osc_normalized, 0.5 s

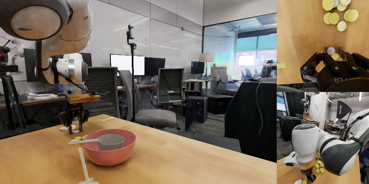R 554 362 12, -3 0 -100, -100 1 3, 40. Camera 260 -366 285, 69 71 -14, 72 -69 -2

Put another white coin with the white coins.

[-0.057, 0.048, 0.251, 0.037, 0.048, -0.062, 0.61]
